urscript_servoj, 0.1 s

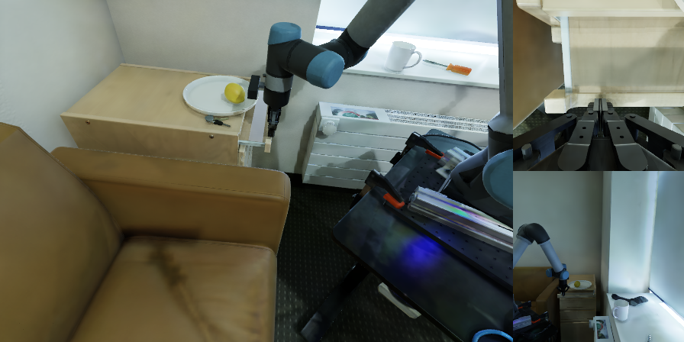R joints -181 -55 118 -153 -90 -41, 528 127 -14, 1 1 -100, 64 -77 0, 1. Camera 121 629 469, 47 -51 -72, -69 -72 6
servoj([-3.1574, -0.9524, 2.0519, -2.6778, -1.5684, -0.7147])
rq_move(252)

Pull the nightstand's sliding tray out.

servoj([-3.1860, -0.9714, 2.1072, -2.7024, -1.5721, -0.7403])
rq_move(254)
